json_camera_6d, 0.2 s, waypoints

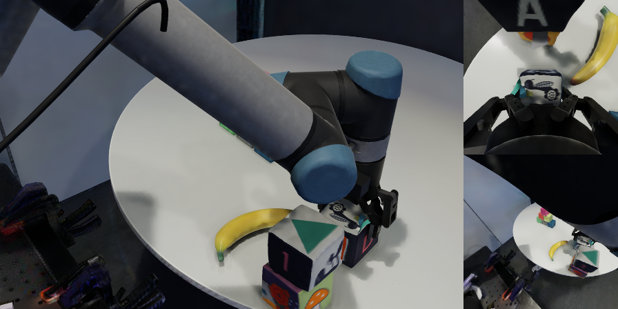R 195 112 929, 0 79 62, -77 -40 50, 85. Camera 719, 0 -79 -62
{"arm": {"position": [0.195, 0.112, 0.929], "rotation": [-0.643, 0.472, -0.603, -0.766, -0.399, 0.504], "gripper": 0.085}}

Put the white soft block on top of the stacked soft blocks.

{"arm": {"position": [0.196, 0.113, 0.930], "rotation": [-0.643, 0.473, -0.603, -0.766, -0.398, 0.505], "gripper": 0.045}}
